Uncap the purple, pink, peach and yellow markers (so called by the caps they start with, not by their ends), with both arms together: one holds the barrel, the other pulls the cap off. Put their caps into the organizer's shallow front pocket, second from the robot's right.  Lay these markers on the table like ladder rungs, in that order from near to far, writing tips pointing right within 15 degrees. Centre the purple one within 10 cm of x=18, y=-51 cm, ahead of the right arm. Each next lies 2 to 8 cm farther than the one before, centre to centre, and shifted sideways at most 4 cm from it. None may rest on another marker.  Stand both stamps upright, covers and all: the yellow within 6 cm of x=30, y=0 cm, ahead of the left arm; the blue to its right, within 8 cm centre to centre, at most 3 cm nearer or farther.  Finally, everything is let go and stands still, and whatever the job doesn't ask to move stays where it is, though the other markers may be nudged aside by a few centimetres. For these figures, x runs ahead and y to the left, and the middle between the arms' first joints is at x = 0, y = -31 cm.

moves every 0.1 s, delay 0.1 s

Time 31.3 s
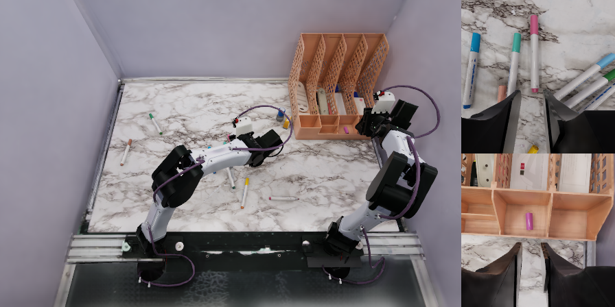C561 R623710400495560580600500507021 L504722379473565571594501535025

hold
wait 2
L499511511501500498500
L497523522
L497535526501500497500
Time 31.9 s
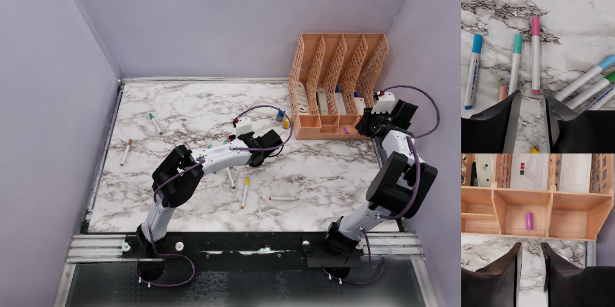C561 R623710400495560580600500507021 L504723380473565571594501535025

L495544524
L495544511
L498540500497504501500
L498532495496504501500
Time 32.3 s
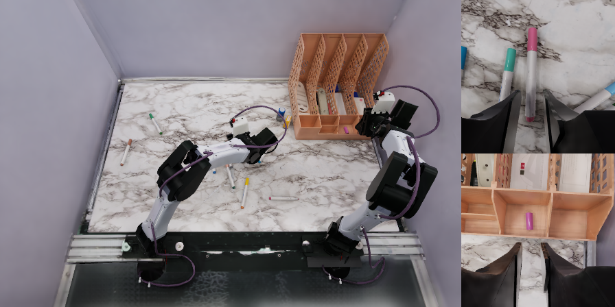C561 R623710400495560580600500507021 L502733387471564571592500538025

L496527495495504501500
L497520495495503501500
L496517495495503501500
R492499496500497500500 L497514495495503501475
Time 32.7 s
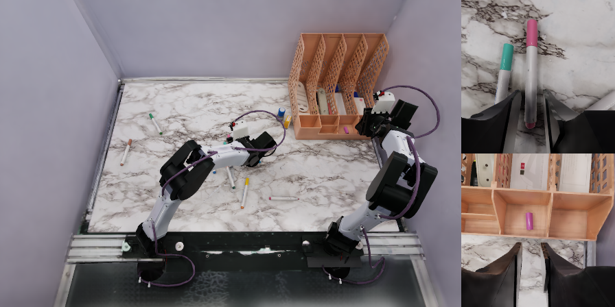C561 R623710400495560580600500507021 L502737387471564571593500537025

R483497491501494500500 L496513495495503501475
R464495482502485500500 L496512495495503501483
R448490477504476501500 L496512494495503501488
R435487471506468501500 L496511494495502501488
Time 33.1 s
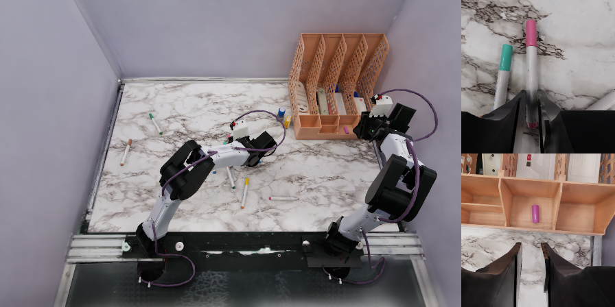C561 R619711396491560579599501511021 L502737387471564572593500537012

R426488468505462502500 L496511494495502501488
R423493464504459503505 L496496495494502501490
R425494463504459504505 L497482495494502502490
R428496460503459505506 L511459503496512500490
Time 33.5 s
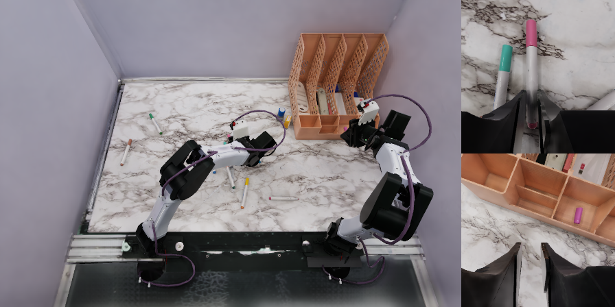C561 R602707387467555577592499540024 L502737387471564571593501537012

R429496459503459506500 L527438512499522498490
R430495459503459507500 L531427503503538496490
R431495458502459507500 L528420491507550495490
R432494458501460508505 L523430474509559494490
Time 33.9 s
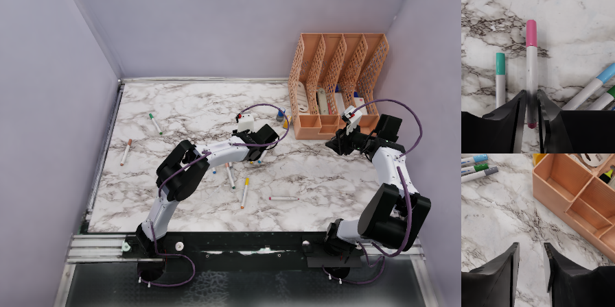C561 R585705378441551563572498569027 L506727388483567573598505519006

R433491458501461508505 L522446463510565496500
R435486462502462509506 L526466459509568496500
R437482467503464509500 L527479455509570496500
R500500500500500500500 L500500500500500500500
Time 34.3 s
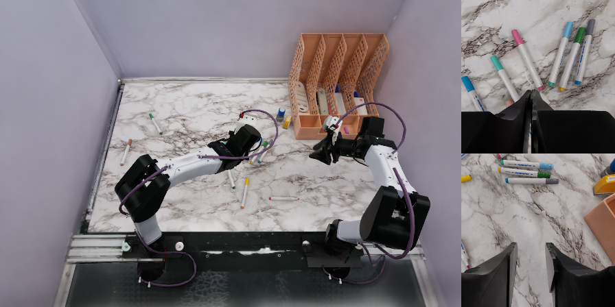C561 R568705368421548539543498590033 L507715376525565572594502466000

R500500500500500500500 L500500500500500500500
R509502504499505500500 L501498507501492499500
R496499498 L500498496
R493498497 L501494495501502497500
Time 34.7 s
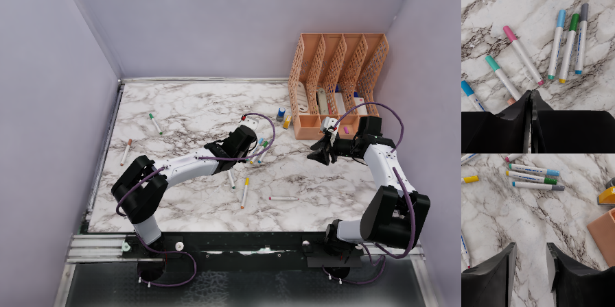C561 R567704368420547538541496591034 L506717376527567570592504460000

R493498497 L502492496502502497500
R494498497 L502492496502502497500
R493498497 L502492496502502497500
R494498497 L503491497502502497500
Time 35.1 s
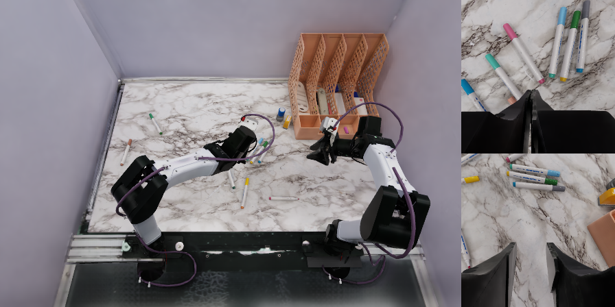C561 R567704368420547537540496591034 L506717376527567569592505460000

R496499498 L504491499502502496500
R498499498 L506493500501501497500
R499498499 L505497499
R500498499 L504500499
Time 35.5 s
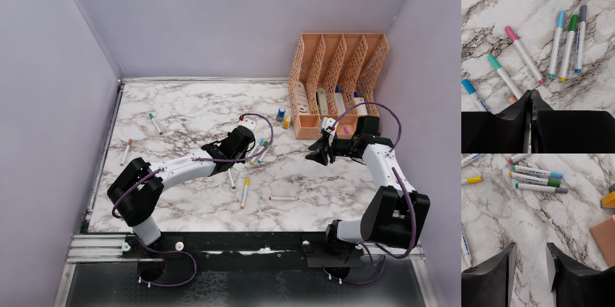C561 R566704367419547536539496592034 L506715375528565570592503460000

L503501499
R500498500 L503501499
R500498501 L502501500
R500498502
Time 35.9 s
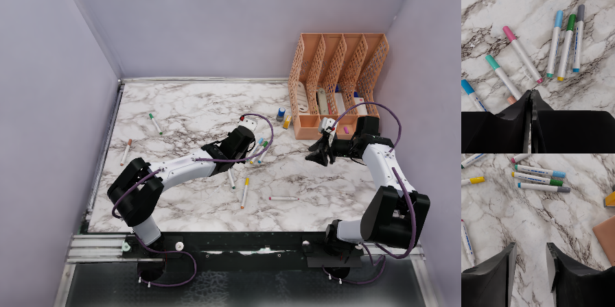C561 R566705367419547535539498592034 L506715375529565570591503459000

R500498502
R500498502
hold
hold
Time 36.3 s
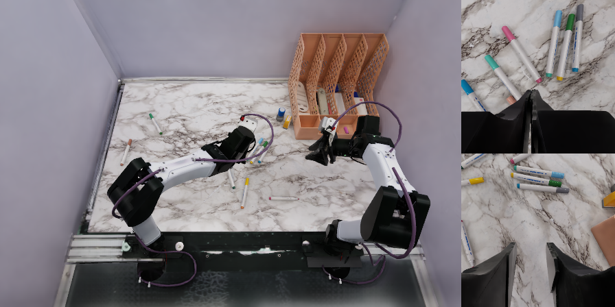C561 R566704367419547536539498592034 L506715375529565570591502459000

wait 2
L502505503500491499514
L504510505500481499509
L504515508499466498519
L500518509499454498510
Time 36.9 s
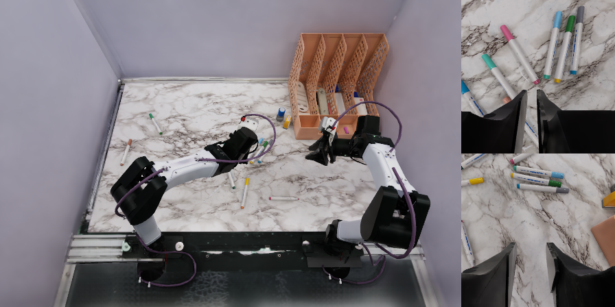C561 R566704367419547536539498592034 L509717375526565571594501465011

L494517510500452498516
L488515510501455500508
L482510506501468502505
L480505503501479503500
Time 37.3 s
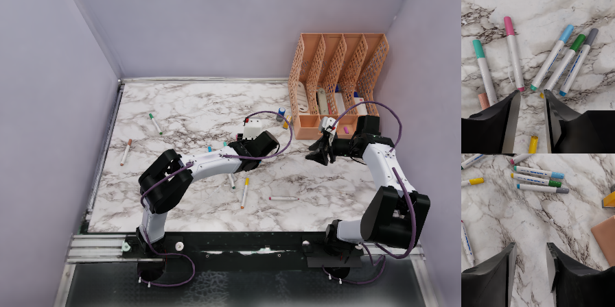C561 R566704367419547536539498592034 L514722378501566575600497501026

L479501499501487504500
L483499500502492504500
L486498501502494504500
L489497502502495503500
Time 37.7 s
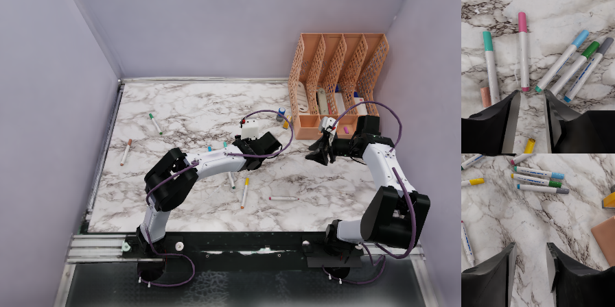C561 R566704367419547536539498592034 L511723378493567574599498512027

L490498501502496503500
L493498501501498502500
L496498501
L498498501
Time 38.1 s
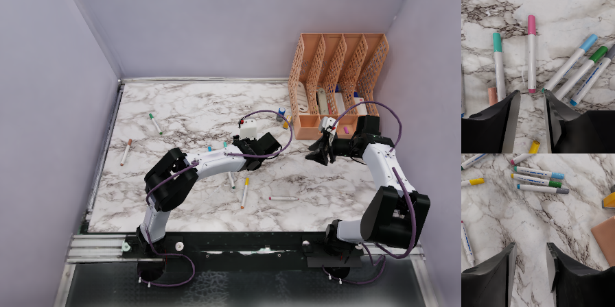C561 R566704367419547536539498592034 L509723378488565575599500516027

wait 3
L500509512
L499520523501501499500
L500531526
L500543525501501499500
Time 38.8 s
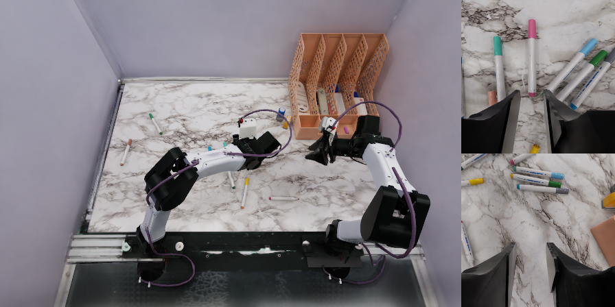C561 R566704367419547536539498592034 L508723381488564576599499516027

L500546512498502501500
L500546500496504502500
L498539496495504503500
L495535496494504503500
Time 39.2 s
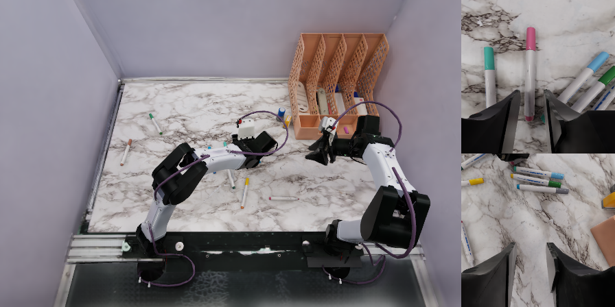C561 R566704367419547536539498592034 L508732386487563576598499518027

L496528496494503503500
L495524496495503502500
L496521495495503502473
L496518495495503502473
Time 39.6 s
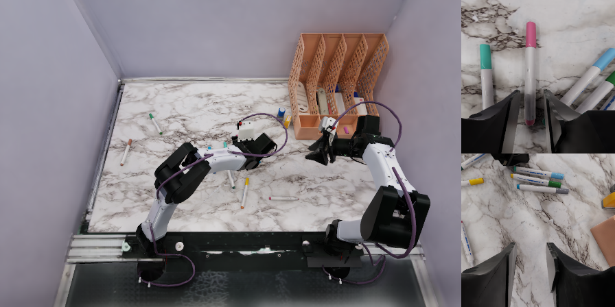C561 R566704367419547536539498592034 L508735386487564576599500517022

L496517495495503502483
L496517495495503502491
L496516495495502502491
L496515495495502502491
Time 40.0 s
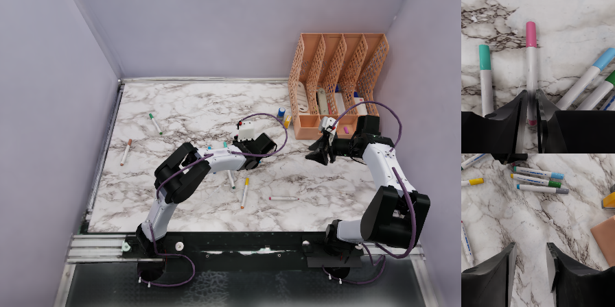C561 R566704367419547536539498592034 L508735386487564576599500517009

L496502496495502502491
L496489496495502502491
L506470500495509502491
L516451504496515501491
L523435499501531499491
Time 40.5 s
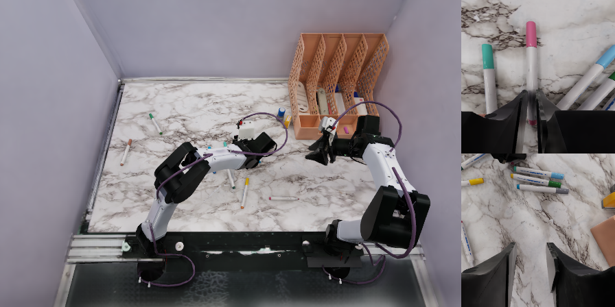C561 R566704367419547536539498592034 L508734386487566574599504514009

L524425491506544496491
L519435476508554495491
L516450467509558495491
R491500494500496500500 L517470461508561496491
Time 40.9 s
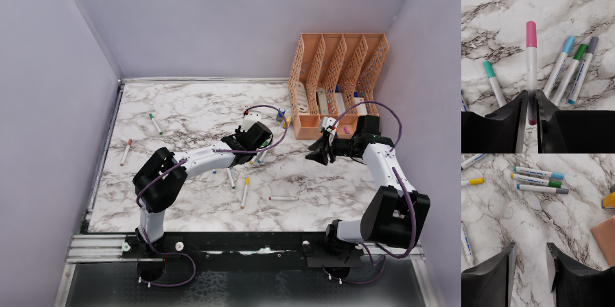C561 R566704367419547536539498592034 L511716382515565575598501480009

R481499489500493501500 L518483456508563497491
R465497479501484504500 L517487453508564495491
R454495470502476506500 L516486450508565493491
R447495471501474507500 L514483451507563490491
